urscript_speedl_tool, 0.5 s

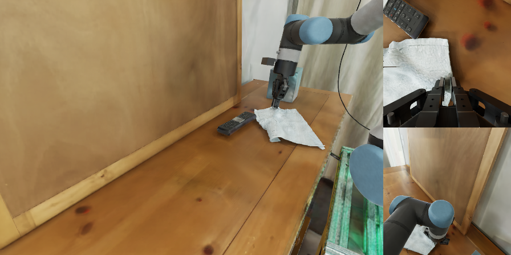R 313 316 844, -16 97 -16, 7 17 98, 9. Camera 360, 0 44 90, 100 0 0

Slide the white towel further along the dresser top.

speedl(in_tool([0.010, 0.052, -0.007, -0.06, 0.02, -0.08]), a=5)
rq_move(255)
